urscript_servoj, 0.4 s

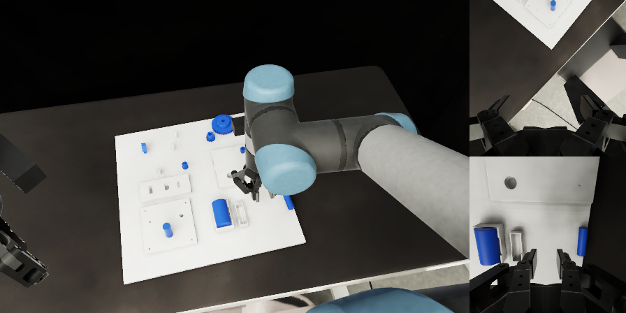R joints -178 -72 109 -122 -91 -7, 516 -103 75, -9 -2 -100, 16 -99 0, 26. L joints -205 -117 115 -89 -89 18, 334 248 309, 3 1 -100, -68 -73 -2, 85. Camera 144 -13 756, 57 -4 -82, -9 -100 -1
servoj([-3.1099, -1.2555, 1.9057, -2.1251, -1.5828, -0.1288]) # right
rq_move(176) # right
servoj([-3.5768, -2.0402, 2.0111, -1.5588, -1.5518, 0.3189]) # left
rq_move(0) # left

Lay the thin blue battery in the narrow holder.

servoj([-3.2302, -1.2606, 2.0155, -2.3340, -1.5701, -0.2649]) # right
